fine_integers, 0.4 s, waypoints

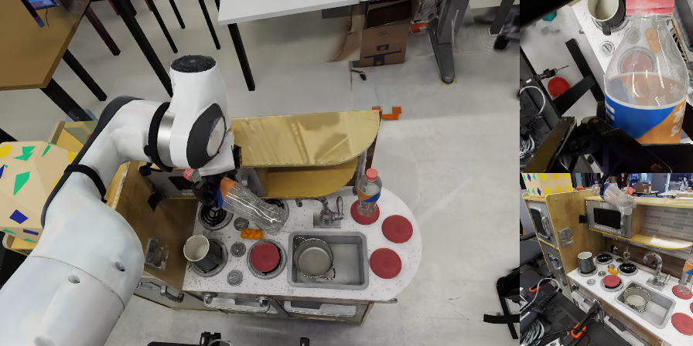R 638 59 454, -17 13 -98, 89 -40 -21, 65. Camera 308 -202 1141, 47 22 -85, 11 -97 -19
63815,5902,45389,-24721,-15845,1071,6520

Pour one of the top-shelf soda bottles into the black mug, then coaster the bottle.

53781,13143,38669,-24285,-9424,1778,2478
